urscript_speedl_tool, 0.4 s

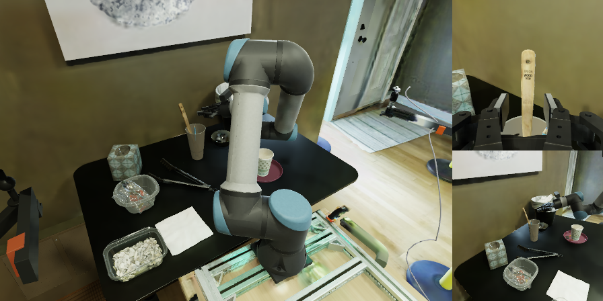R -103 574 1115, -88 29 38, 40 0 92, 36. Camera 852, 0 58 81, 100 -1 0

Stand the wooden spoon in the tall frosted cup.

halt
